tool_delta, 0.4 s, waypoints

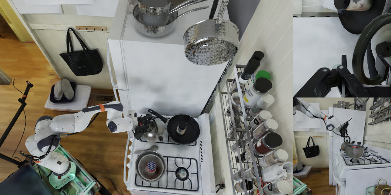R 44 1266 602, 72 57 40, -49 82 -28, 49. Camera 1517, 0 85 53, 100 0 0

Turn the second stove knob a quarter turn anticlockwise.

R497502414482500487501
